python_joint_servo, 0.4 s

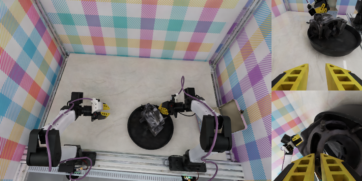R joints 1 95 52 -38 -64 34, 282 -148 112, 4 90 -44, -45 -38 -81, 8. L joints 1 77 34 -20 67 62, 243 153 130, 17 -92 -35, -98 -18 1, 26. Camera -90 -10 1000, 48 1 -88, 5 -100 1
right.servo_j([0.019, 1.667, 0.899, -0.663, -1.117, 0.597])
right.gripper.move(0.008)
left.servo_j([0.012, 1.338, 0.586, -0.354, 1.178, 1.080])
left.gripper.move(0.026)

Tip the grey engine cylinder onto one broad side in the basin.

right.servo_j([-0.024, 1.784, 0.940, -0.850, -1.174, 0.478])
right.gripper.move(0.000)
left.gripper.move(0.027)
